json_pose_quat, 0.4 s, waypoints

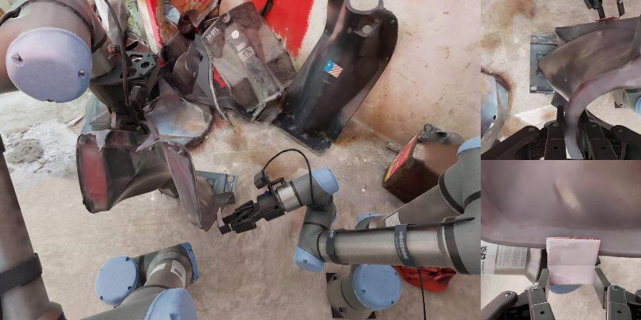R 134 69 267, -28 89 -37, 73 -6 -68, 49. L 260 252 529, 6 -14 -99, -99 9 -8, 16. Camera -134 40 980, 57 -2 -82, 1 -100 3
{"right": {"position": [0.134, 0.069, 0.267], "rotation": [0.547, -0.717, -0.415, -0.122], "gripper": 0.049}, "left": {"position": [0.260, 0.252, 0.529], "rotation": [0.023, 0.669, -0.739, 0.074], "gripper": 0.016}}

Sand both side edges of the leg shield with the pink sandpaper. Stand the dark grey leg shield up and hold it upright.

{"right": {"position": [0.114, 0.073, 0.286], "rotation": [0.561, -0.715, -0.402, -0.109], "gripper": 0.038}, "left": {"position": [0.261, 0.252, 0.529], "gripper": 0.000}}
